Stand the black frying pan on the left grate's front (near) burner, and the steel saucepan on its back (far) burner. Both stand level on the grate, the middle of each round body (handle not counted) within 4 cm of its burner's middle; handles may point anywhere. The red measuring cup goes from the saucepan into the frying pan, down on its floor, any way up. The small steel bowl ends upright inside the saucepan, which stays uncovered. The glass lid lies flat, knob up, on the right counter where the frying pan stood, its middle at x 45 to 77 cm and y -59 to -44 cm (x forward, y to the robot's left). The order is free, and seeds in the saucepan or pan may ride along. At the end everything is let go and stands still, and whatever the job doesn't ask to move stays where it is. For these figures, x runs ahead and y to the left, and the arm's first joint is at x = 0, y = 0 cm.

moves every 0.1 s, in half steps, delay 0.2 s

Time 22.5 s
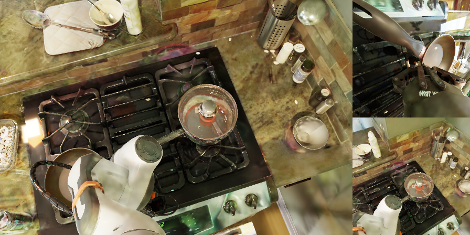C568 R446737292453588498412453490005e504603210

R502500496
R503500498
hold
hold
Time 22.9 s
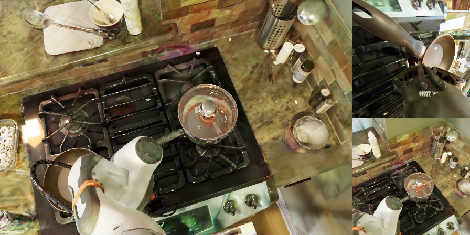C568 R446737292452588498413452491005e504603210

hold
R501498497500498500531
R501498497500498500531
R501498497500498500529
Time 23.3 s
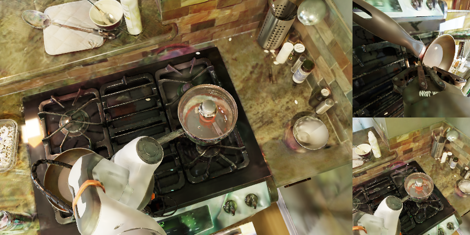C568 R446737292452587498413452491011e504603210

R501500497500500500519
R502502496499500498510
R502504496
R502504496
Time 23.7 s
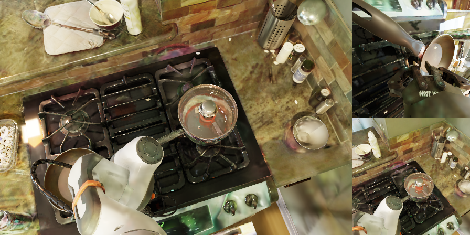C568 R446736292451587498413451491036e504603210

R502504496
R502504496
R502504496
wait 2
R510474501
R522448500
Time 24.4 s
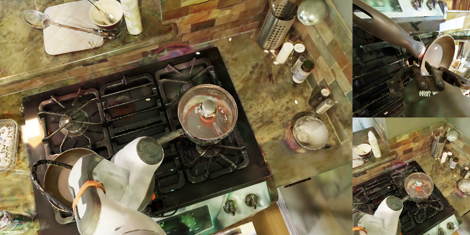C568 R446737291452588498413452491036e505603208

R524404501502492496540
R527366504504486492540
R523340506507482488538
R521330506509480484529
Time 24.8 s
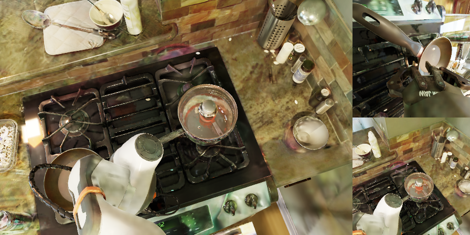C568 R448728291454589495412454487049e507604202

R536342517509476482519
R552358528510474479510
R568394541508478480500
R577422550505480482500
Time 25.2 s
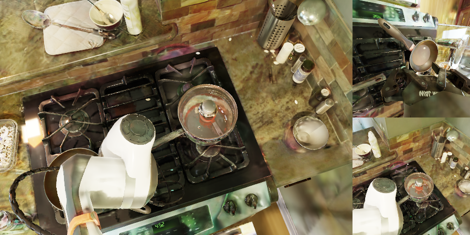C568 R451705292462592495412462472078e510607188

R583452555502482484500
R585468559500480486500
R586480563501480487500
R585488566499480488500
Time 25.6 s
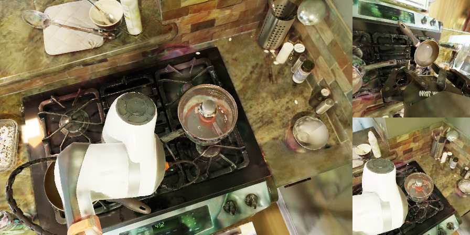C568 R462694298470595496412471464078e510608187

R586492567499480488500
R589494568499480488500
R589496568499480488500
R589496568499480488500
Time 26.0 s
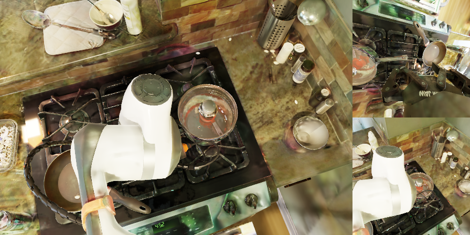C568 R475693306476597497414477455078e509606192

R589496568499480488500
R589496568499480488500
R589496568499482488500
R591496567499482488500
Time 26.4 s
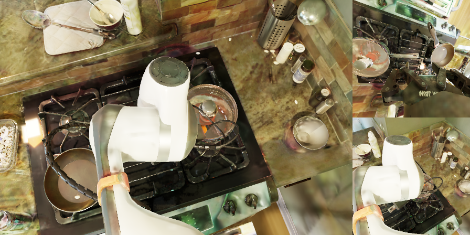C568 R486692313481598497416482449078e509604198

R591496567498480487500
R592496566498480487500
R591496567499480488500
R593498567499480488500
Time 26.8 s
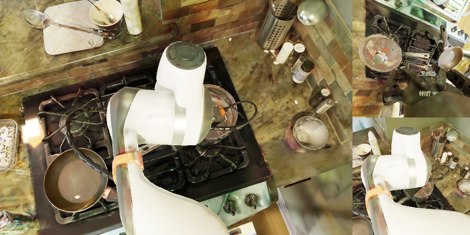C568 R499691322487599498420489441078e508603205

R593498567501480487500
R593498567501482487500
R568500555501486490500
R563502554499486491500
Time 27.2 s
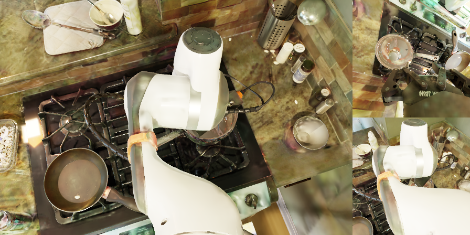C568 R510691328492600499424493436078e509603211

R559502552499486491500
R559502549502486492500
R553502544500490493500
R548502540500490493500
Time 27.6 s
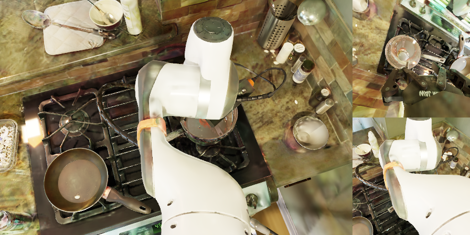C568 R517690333495600499427496432078e509603216

R542502537501492494500
R538504535501492494500
R537504533501492494500
R537504533501492494500
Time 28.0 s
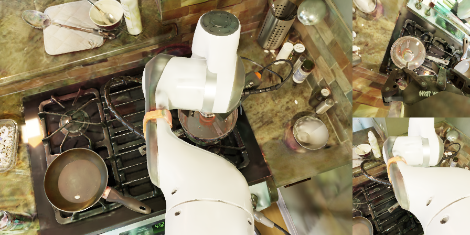C568 R521690336497600499429497430078e509603219

R537504533501492494500
R537504533501492494500
R532504529501494494500
R528506527501494497500
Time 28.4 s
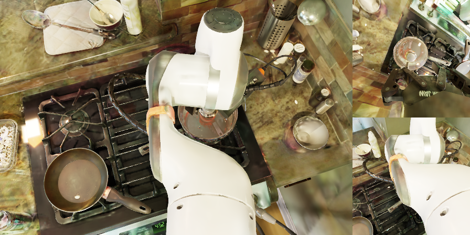C568 R524690337498600499430498429078e509603220

R523506523
R522506522
R519506521
R518504519
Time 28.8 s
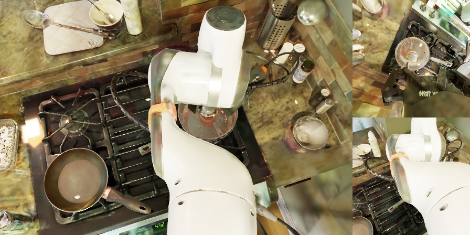C568 R525690338499600499431499428078e509603222

R515504519
R511504512
R506502508
hold
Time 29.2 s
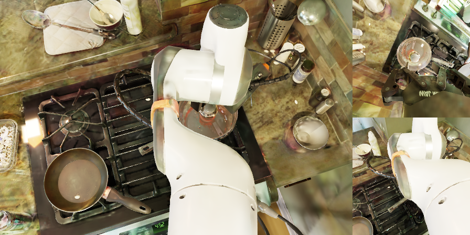C568 R527690340499600500432499427078e509603223

hold
R498498497
R497498495
R497498495
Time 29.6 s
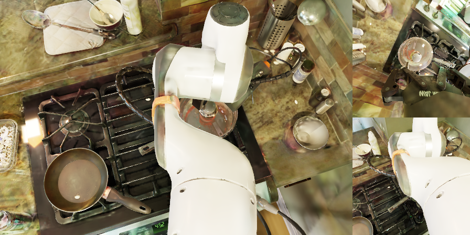C568 R527690341500600500432499426078e509603224

R497500495
R497500495
R497500495
R497500495
R497500495
R497500495
R497500495
R499500496
R499500496
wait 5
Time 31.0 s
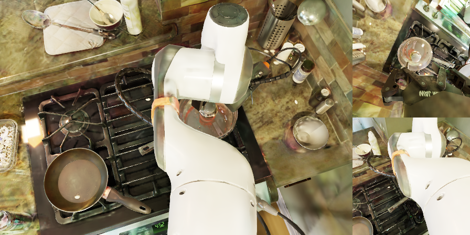C568 R527690341499600500432499426078e509603224

hold
R502524503
R503548505
R506572508
R508588512
R507590514
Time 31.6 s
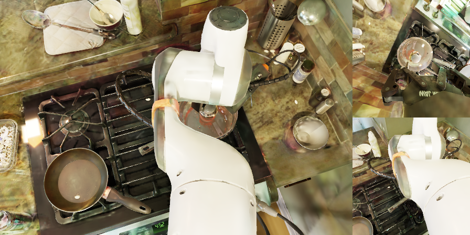C568 R527696340500600500432500427078e509603225

R507588514
R506580513
R503574512
R502552511
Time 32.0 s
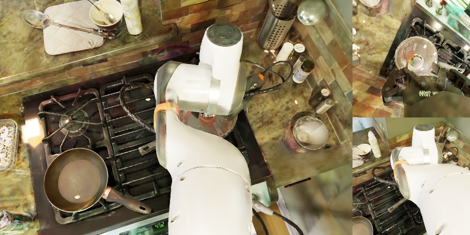C568 R528707341500600500432500427078e509604228

R502530511
R502514511501502502460
R502506511501502502460
R502504511501502502460
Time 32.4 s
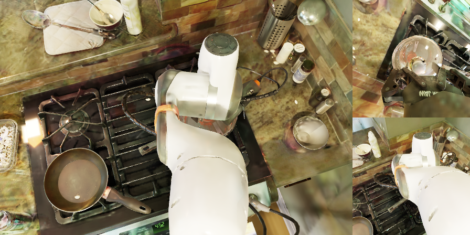C568 R528713341501600499432500427074e509604230

R502504511501502502460
R501504509501502502460
R498508504498500501460
R498508504498500501460
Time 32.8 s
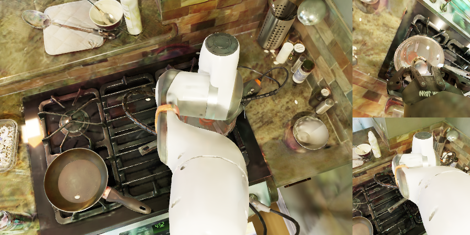C568 R528712341501600500432501427044e509604230

R498508504498500501460
R498508504
R498508504
R498508504
R498508504
R498492504
R498478504
R501460504
R503440505
R506426508
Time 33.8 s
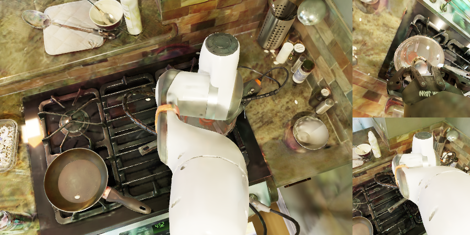C568 R528712341501600500432500427044e509604230

R506414508
R503428505
R501442502
R501456497
